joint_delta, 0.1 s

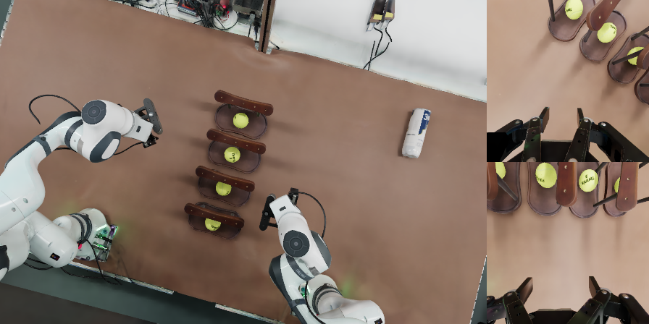R joints 33 -27 10 -152 -9 135 -43, 329 -255 265, 24 -2 -97, 97 5 24, 85. L joints -21 -11 -4 -137 -11 134 36, 445 307 254, 4 -17 -98, -80 -60 7, 46. Camera 367 -64 1436, 6 1 -100, 28 -96 1

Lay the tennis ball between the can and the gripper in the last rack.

R486518480497522522512501 L500500500500500500500499
